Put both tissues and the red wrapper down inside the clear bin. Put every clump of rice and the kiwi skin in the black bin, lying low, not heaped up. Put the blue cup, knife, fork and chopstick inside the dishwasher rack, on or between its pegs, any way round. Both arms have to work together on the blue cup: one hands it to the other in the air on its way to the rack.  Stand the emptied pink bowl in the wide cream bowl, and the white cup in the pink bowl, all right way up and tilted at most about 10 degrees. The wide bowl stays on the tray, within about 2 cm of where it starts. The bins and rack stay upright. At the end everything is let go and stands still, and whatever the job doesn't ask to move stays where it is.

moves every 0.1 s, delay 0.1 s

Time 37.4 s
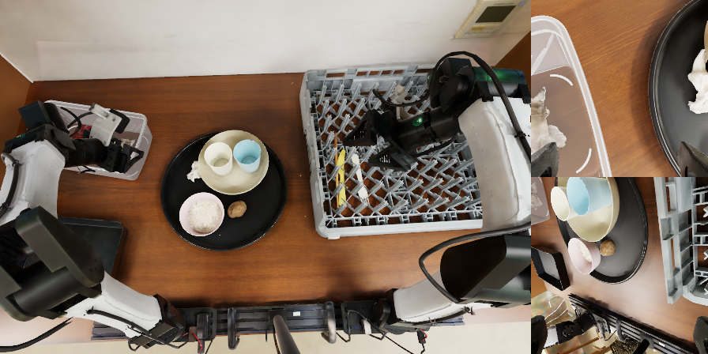C569 R552636316433575505573566482091 L419665336534582547586494449073

R499498500 L542500493507533497500
L539503495507533497500
R499498500 L538505497507533497500
L537505498508532497500
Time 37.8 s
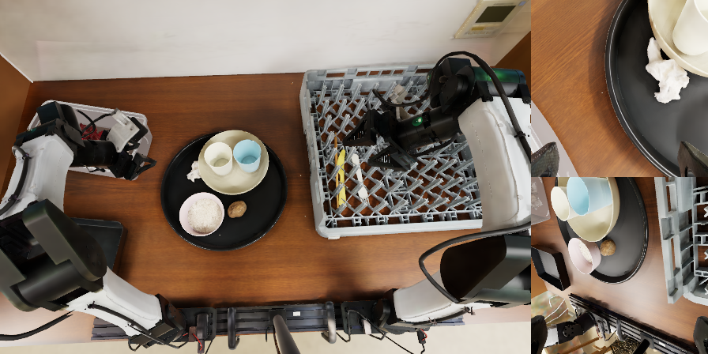C569 R552636316433574505573566482091 L428668332546581535567494426073

L536507499508532497500
L537510498507531496500
L535515500507525496500
L532516501507518496500
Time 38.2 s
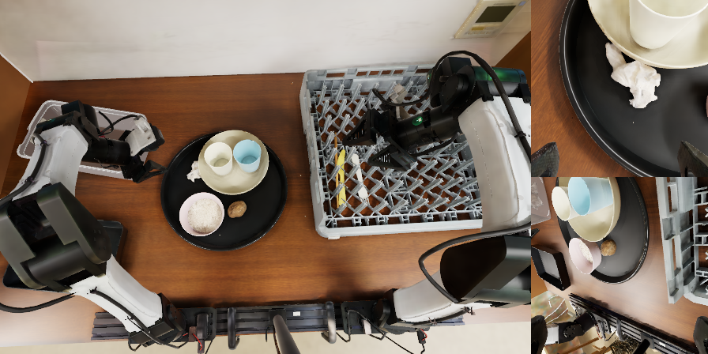C569 R551636316433574505573566483091 L436673331555581521543495410073

L528513500505513495500
L526514496502510494500
L523514494501508494500
L522513494500505494500
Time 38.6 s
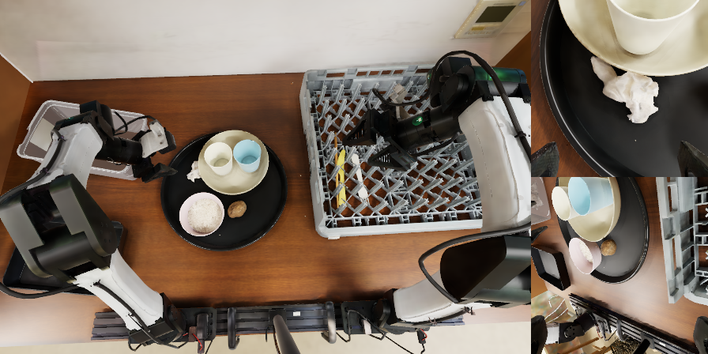C569 R551636316433574505573566483091 L441677332556581518532499405073

L520510494500504494500
L520510494500503494500
L519510494499503493500
L519510494499503493500
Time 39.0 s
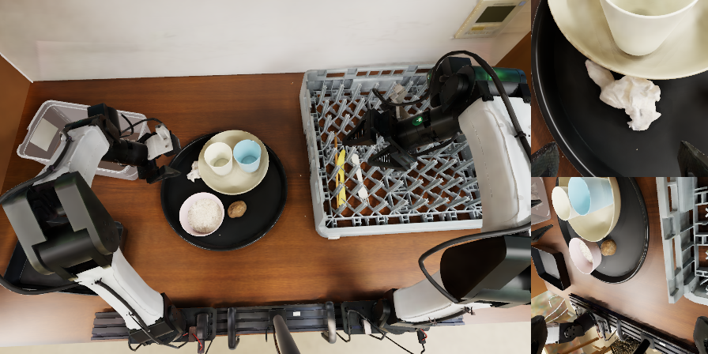C569 R551636316433574505573566483091 L442680333556581518530501404073

L519510495499503493500
L518507494499502493500
L518504493499502493500
L516502493499502493500
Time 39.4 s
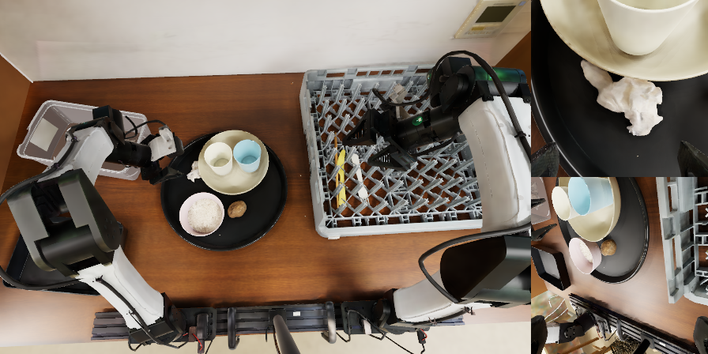C569 R551636316433574505573566483091 L443682333556581517529500404073

L516501494499502493500
L516501494499502493500
L516501494499502493500
L516500494499502494500
L516500494499502494500
L513500495499501494500
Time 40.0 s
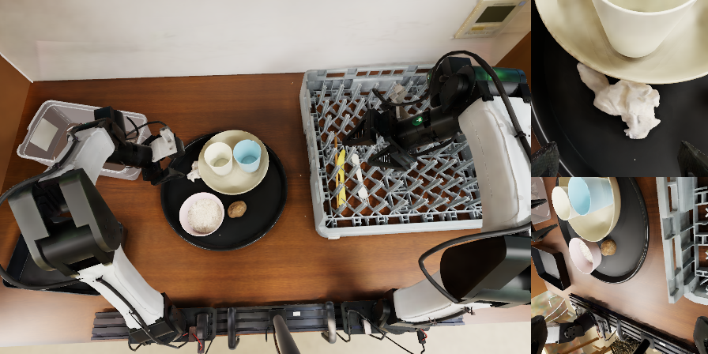C569 R551636316433574505573566483091 L444683332557580517528500404073

L511500495499501495500
L510500495499501495500
L510501495499501495500
L509501495499501495500
L509501495499501495500
L509501495499501496500
L509500495499501496500
L509500495499501496500
L509500495499501496500
L509500496500501496500
L509500496500501496500
L509500495499501496500
L509500495499501496500
L509500496499501496500
L509500496500501496500
L509500496500501496500
L511506496499498496500
L512512498500496496500
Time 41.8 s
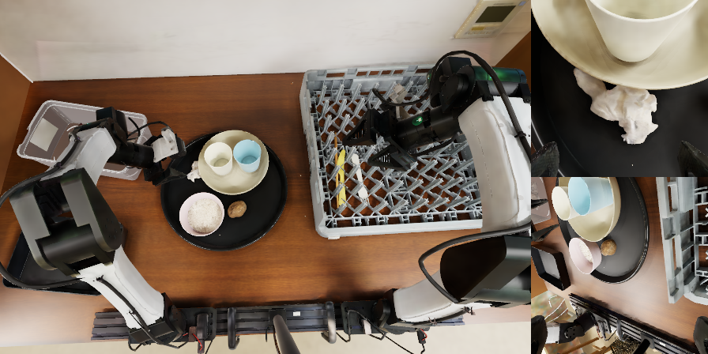C569 R551636316433574505573566483091 L445683333558580517528500404073

L516519498498493495500
L517521498498492495500
L516517496497493495500
L516515494495495495500
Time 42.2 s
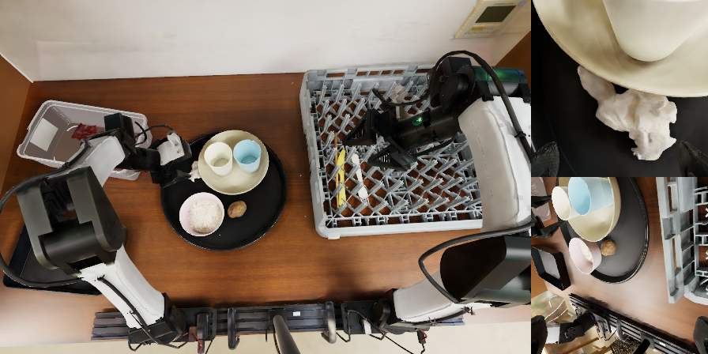C569 R551636316433574505573566483091 L447690334556579523534503406073

L514514495496496495500
L514514496497498496500
L513513494497498496500
L512511495497499496500
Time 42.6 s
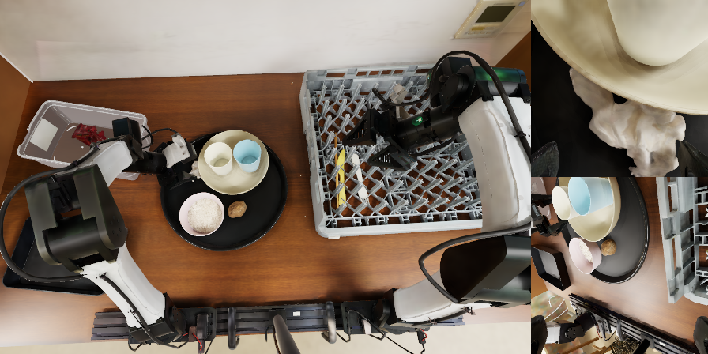C569 R551636316433574505573566483091 L449694335556579524538501407073

L512510495497500496500
L511510495498500497500
L512509496498500497500
L511507494498500497500
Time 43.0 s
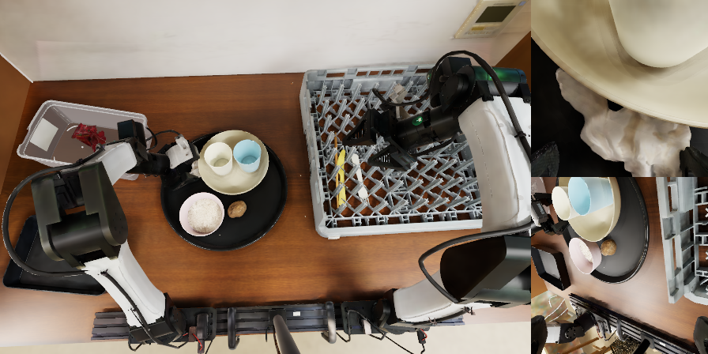C569 R551636316433574505573566483091 L450697335556579524538501408073

L510506494498500497500
L508504493498501497500
L507503493498501497500
L508503494498501497500
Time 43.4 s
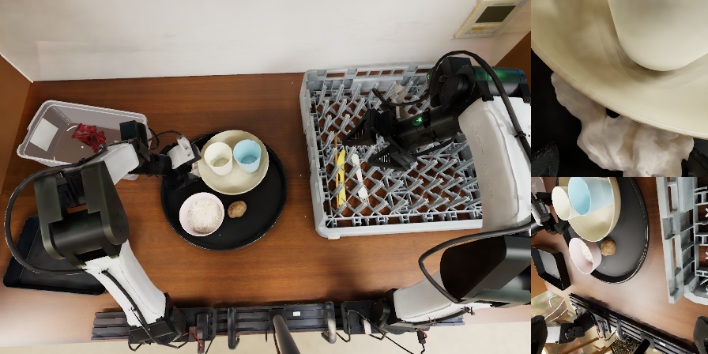C569 R551636316433574505573566483091 L451697335557579524539501408073

L508503494498501497500
L507503494498501497500
L508503493498501497500
L508503494498501497500
L508503494498501497500
L507503493498501497500
L508503494498501497500
L508503494498501497500
L507503494498501497500
L507503494498501497500
L508503494498501497500
L508503494498501497500
L508503493498501497500
L508503494498501497500
L508503494498501497500
L508503493498501497500
L507503493498501497500
L507503494498501497500
L508503494498501497500
L507503494498501497500
L508503494498501497500
L510504491498501497500
L513505489498501497500
L513505489498501497500
L512505488497501498500
L510505488496501498460
L510505487496501499460
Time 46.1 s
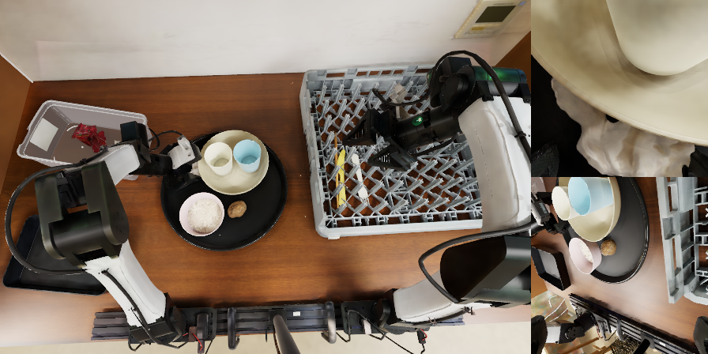C569 R551636316433574505573566483091 L452698336558578526539502408063

L509505487496500499470
L508505488496500499488
L508506486495500499494
L507506486495501499500
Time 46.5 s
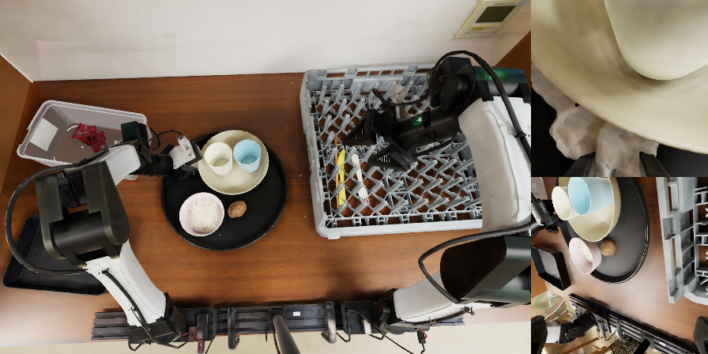C569 R551636316433574505573566483091 L452697336558577526539502408024

L507506487495501500500
L507505488496501500500
L507505488496501500500
L507505488496501500500
L503497490496501500500
L500488492496501500500
L494476496
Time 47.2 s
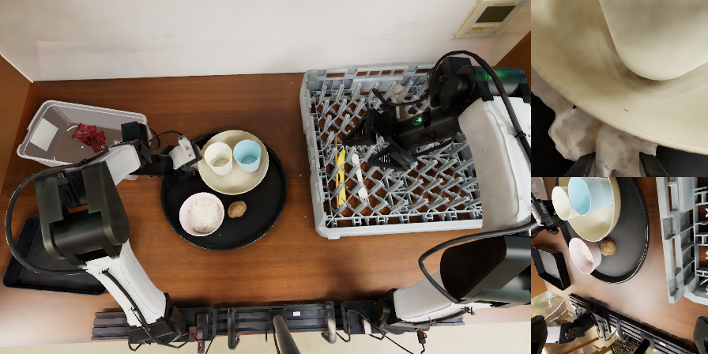C569 R551636316433574505573566483091 L453697335559577524539499408024

L488465503
L488447511506500501500
L488431515509499501500
L482428518510492502500
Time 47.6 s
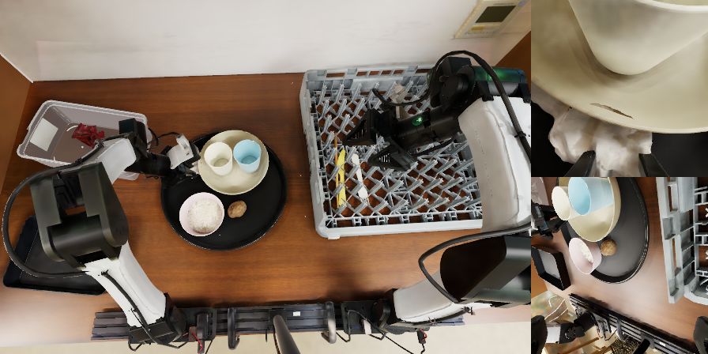C569 R551636316433574505573566483091 L452691331559579515538489408024

L477433520509486502500
L468444517504480501500
L462451516500476500500
L458456517499475500500
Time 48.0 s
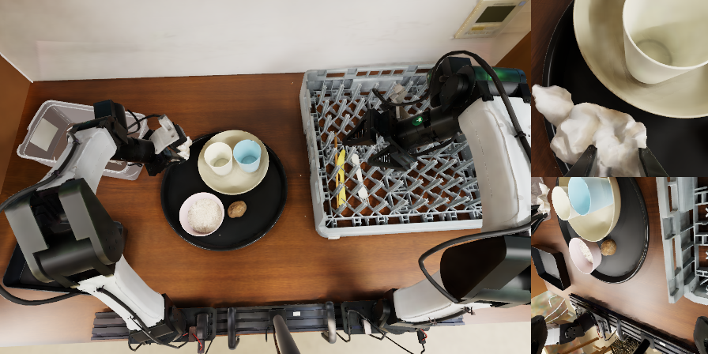C569 R551636316433574505573566483091 L445676335555580525549493413024

L457457517500475500500
L465463514502480501500
L465467513501481500500
L462469512500480500500
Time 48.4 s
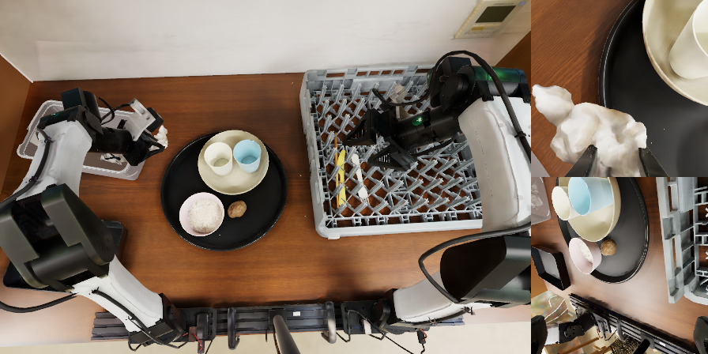C569 R551636316433574505573566483091 L434668340547582533568491427024

L464471513501482500500
L461480512499481500500
L459486512497480499500
L463490511497482499500
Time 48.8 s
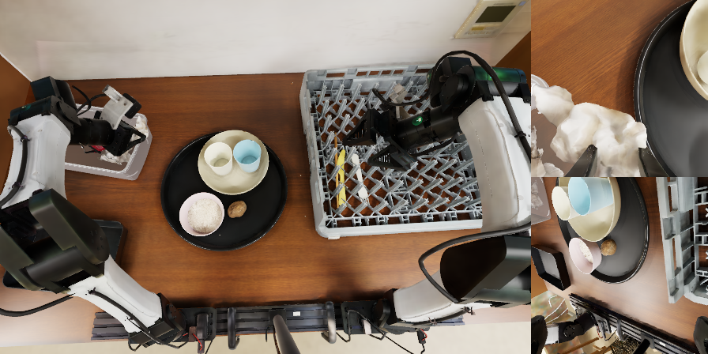C569 R551636316433574505573566483091 L423661344539583541580491441024

L460493511498481499500
L459494512498480500500
L463495510498483499500
L466498508498484499500
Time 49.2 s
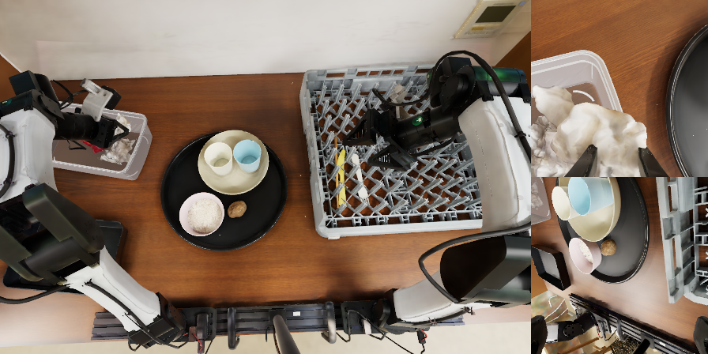C569 R551636316433574505573566483091 L412660347531584544589489457024

L470500508499487499500
L473501507499488499500
L475501506499490500500
L478499504500492500500
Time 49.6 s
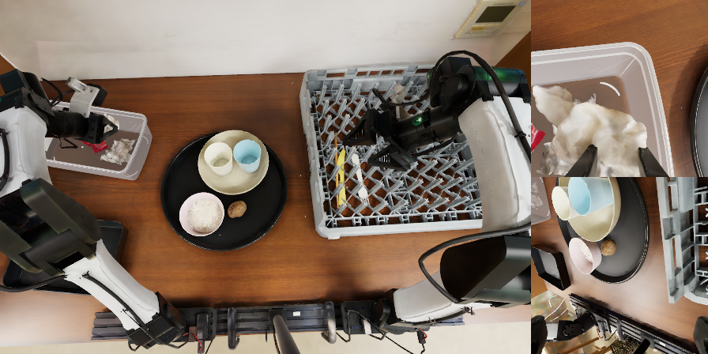C569 R551636316433574505573566483091 L404662350526586544594488468024

L483500503501494500500
L486501502501495500500
L488502503501496500500
L489503504502497500500
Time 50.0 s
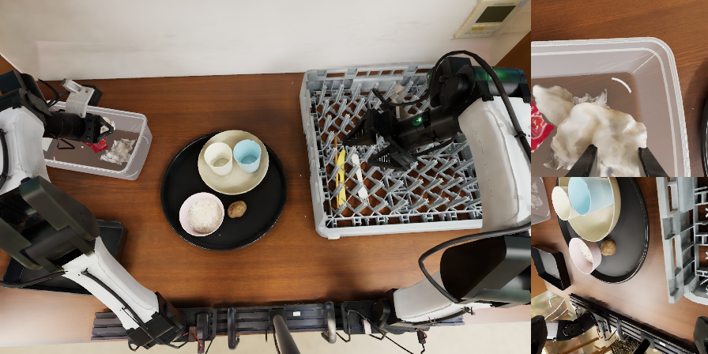C569 R551636316433574505573566483091 L401664350524587544595487473024

L488504504502497500500
L489502502502497500500
L491501501
L492501500
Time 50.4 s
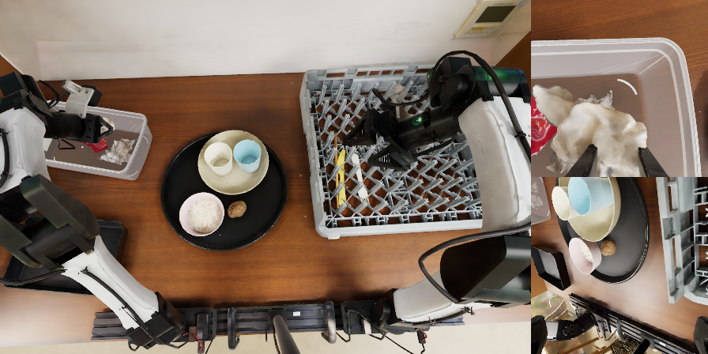C569 R551636316433574505573566483091 L400665351523586545596488474024

L493501500
L493501500
L493501500
L493501500
L493501500
L493500500
L493500500
L493500500
L493500500
L493500500
L493500500
L494500500
L495500500
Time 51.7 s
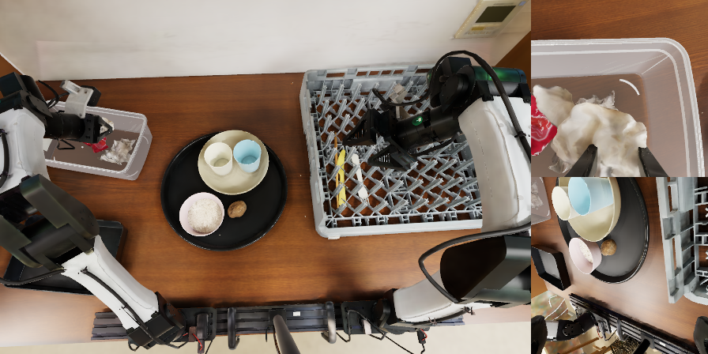C569 R551636316433574505573566483091 L399666351522586545596488475024

L498500500
hold
hold
L499509500
L499518500
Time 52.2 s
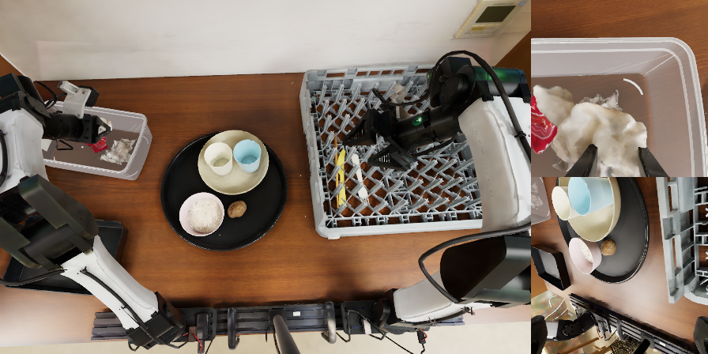C569 R551636316433574505573566483091 L398666352522586546596489476024

L501532497
L502541496
L503535495
L503536495498500498500
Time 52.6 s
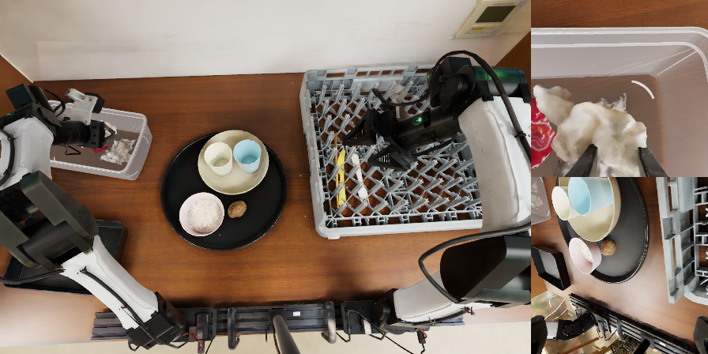C569 R551636316433574505573566483091 L397675352521585547597490476024

L502536497
L502534496
L503532494497501498500
L502519495
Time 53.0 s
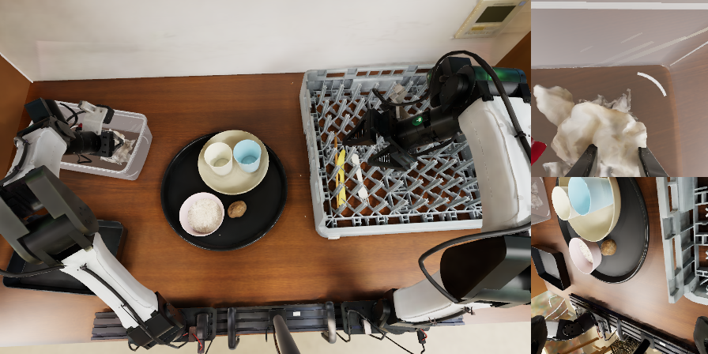C569 R551636316433574505573566483091 L397686352521586547596489476024

L501509497
L501504498500500500540
L501504498500500499540
L501504497499501499525
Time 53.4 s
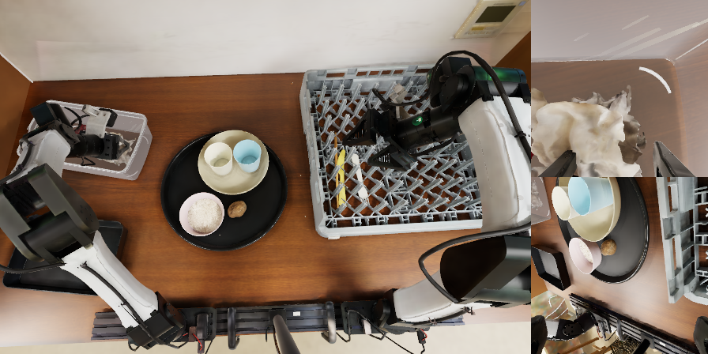C569 R551636316433574505573566483091 L398689352522586547596489476053

L501502497499501499506
L501502497
L501501498
L501501498
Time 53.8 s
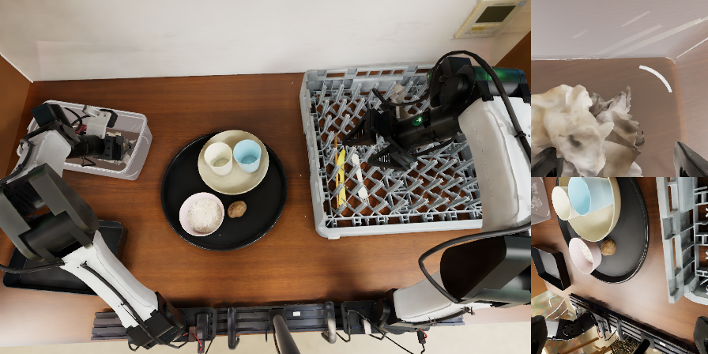C569 R551636316433574505573566483091 L398689352522586546596488476068

L501501498
L501501498
L501501498
L501490498
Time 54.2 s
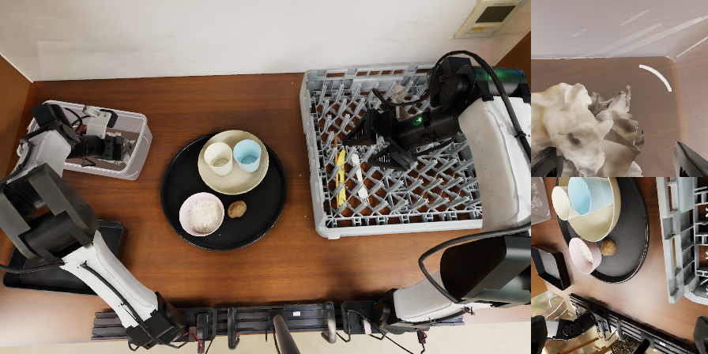C569 R551636316433574505573566483091 L398690351522586546596488476068

L501478499
L500456503
L497434508505501503500
L503429510506501505500
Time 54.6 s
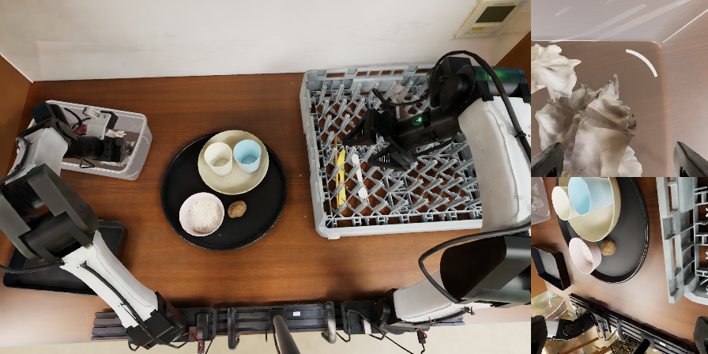C569 R551636316433574505573566483091 L399687348526588540596482477068

L509430509507501506500
L522438506505502508466
L533446504503502509466
L541453503501502509484
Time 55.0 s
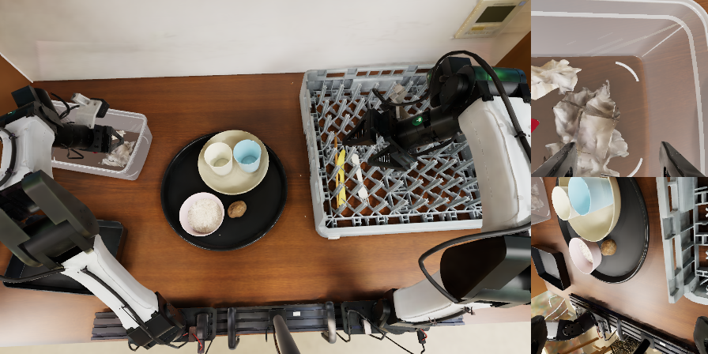C569 R551636316433574505573566483091 L402674348524589540596485476043

L544461498499502508500
L543469493498500507500
L542474491497500507500
L532477492498499506500
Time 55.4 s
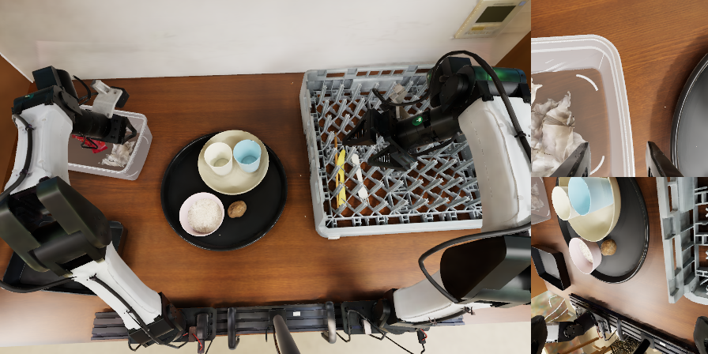C569 R551636316433574505573566483091 L416665348520591536596490472035

L532476493499499506500
L535477491499499506500
L542476490498499506500
L534477492499499505500
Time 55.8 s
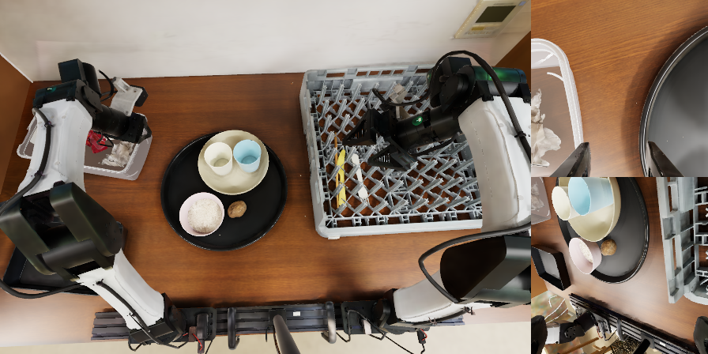C569 R551636316433574505573566483091 L427663346517594531595492471035

L533478493500499506500
L534479492500499506500
L541478490499499506500
L533478491500499505500
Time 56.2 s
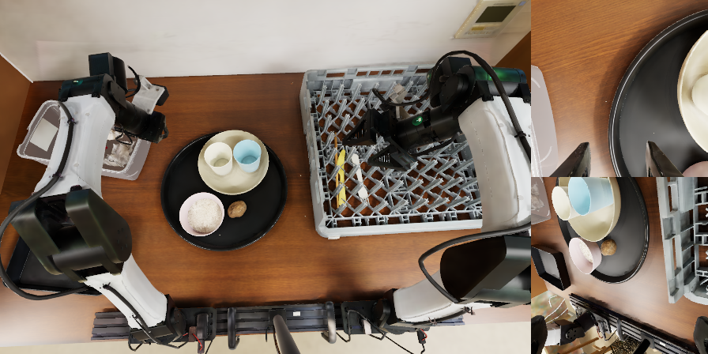C569 R551636316433574505573566483091 L439661344514596526595495469035

L532479493501498505500
L533478494501498506500
L540475493501499506500
L533474497503499505500
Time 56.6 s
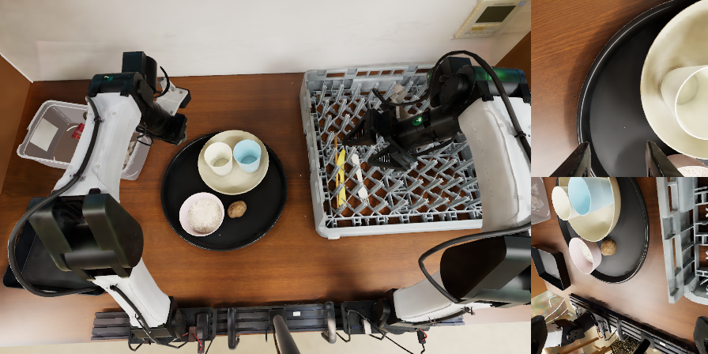C569 R551636316433574505573566483091 L451660341510598519595496468035

L531475500504498505500
L532477499503498506500
L540480498502499506500
L533486499502499505500
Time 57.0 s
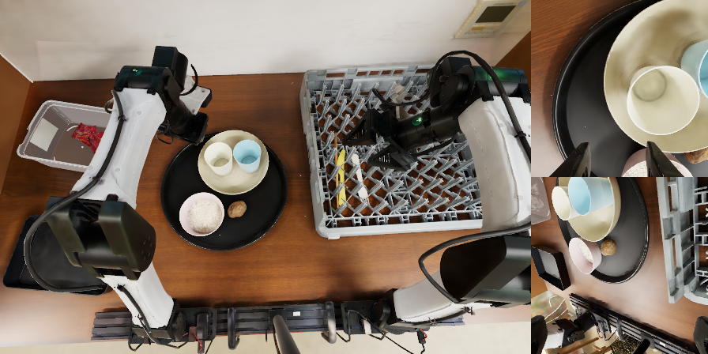C569 R551636316433574505573566483091 L463656339507598518594500466035

L532493499500498505500
L533496498499498505500
L540496498499499506500
L533495499500499505500
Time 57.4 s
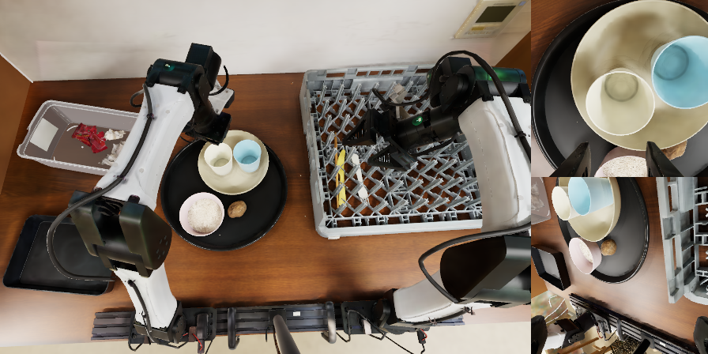C569 R551636316433574505573566483091 L474655337503599514593502464035

L532497500500499505500
L533499499500498505500
L539502498499499506500
L533501498500499505500
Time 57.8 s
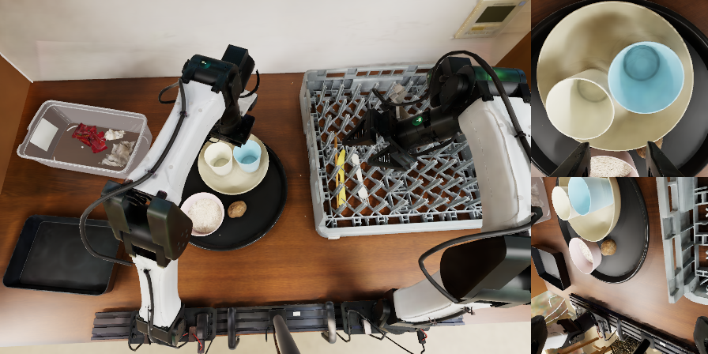C569 R551636316433574505573566483091 L486656335499600509593504462035

L526507501502499503500
L517510502503498503500
L514511501502498503500
L515514499501499503500
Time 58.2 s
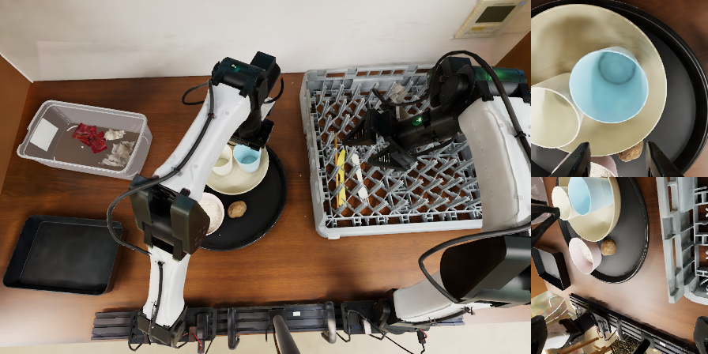C569 R551636316433574505573566483091 L494660334497600507592506462035

L512513498500499503500
L507513498501499503500
L504511499502499503500
L503510499501500503500
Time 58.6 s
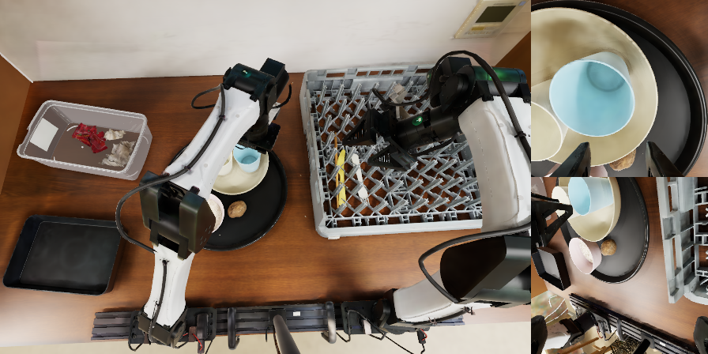C569 R551636316433574505573566483091 L497664334496600506592506462035

L503506499
L503507500
L503509499
L503506498
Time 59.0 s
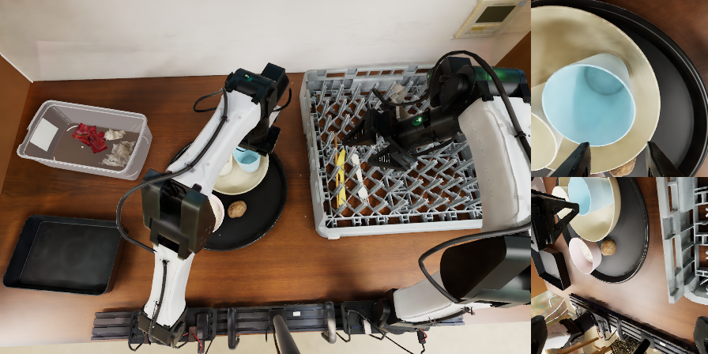C569 R551636316433574505573566483091 L497667334496600506593506463035

L503502499
L503500499502500502500
L503499499503500502500
L503499499503500502500
